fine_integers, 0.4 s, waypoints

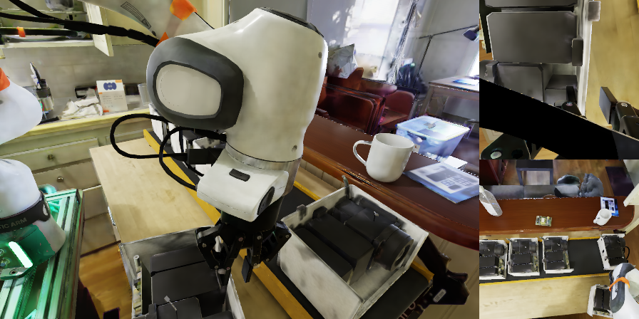R 408 -366 154, -13 1 -99, 99 -6 -13, 31. Camera 313 -607 496, 32 81 -49, 94 -35 3
40763,-36636,15388,-22110,-20849,1385,3092

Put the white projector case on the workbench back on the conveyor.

40605,-36589,13396,-22163,-20824,1384,3078
